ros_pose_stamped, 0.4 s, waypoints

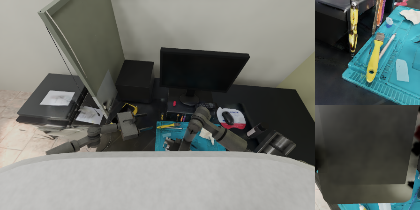R 303 -149 66, -4 4 -100, 90 -43 -5, 74. L 461 61 138, 34 -89 -29, -92 -38 6, 94. Base. Camera 63 0 910, 56 0 -83, 0 -100 0
right_pose: {position: {x: 0.3032, y: -0.1489, z: 0.0661}, orientation: {x: -0.844, y: -0.535, z: 0.005, w: 0.027}}
right_gripper: {position: 0.0741}
left_pose: {position: {x: 0.4614, y: 0.0613, z: 0.1378}, orientation: {x: 0.677, y: -0.433, z: 0.479, w: 0.353}}
left_gripper: {position: 0.0939}
base: {forward: 0.0000, left: 0.0000, turn_left: 0.000}

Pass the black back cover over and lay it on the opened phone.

right_pose: {position: {x: 0.3058, y: -0.1539, z: 0.0597}, orientation: {x: -0.841, y: -0.541, z: 0.003, w: 0.005}}
right_gripper: {position: 0.0690}
left_pose: {position: {x: 0.4662, y: 0.0613, z: 0.1375}, orientation: {x: 0.671, y: -0.449, z: 0.484, w: 0.337}}
left_gripper: {position: 0.0940}
